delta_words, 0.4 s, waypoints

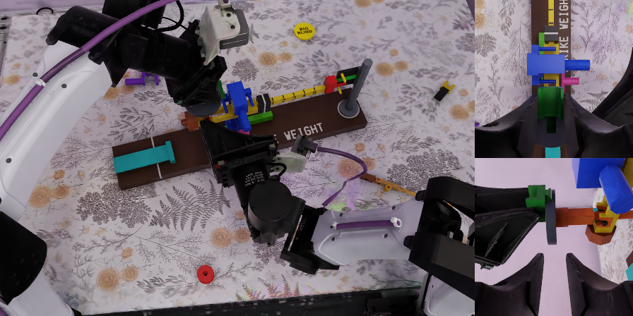R -48 621 339, -30 -1 95, 1 100 1, 25. L -42 589 399, 71 67 21, 27 2 -96, 24. Camera 813, -1 91 42, 100 1 0

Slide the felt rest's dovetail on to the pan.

R open 1 L left 17 down 2 near 5 tipnear 1 ccw 1 close 24
